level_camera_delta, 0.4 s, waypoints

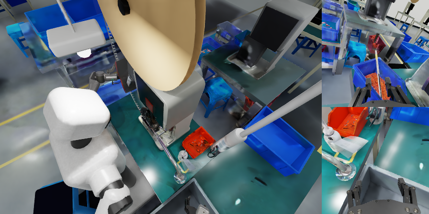R 178 896 9, 41 59 70, 86 -1 -50, 72. L -205 886 859, 95 18 24, 29 -40 -87, 27. Camera 1049, 0 84 54, 100 0 0

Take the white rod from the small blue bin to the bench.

L664542538480516531499
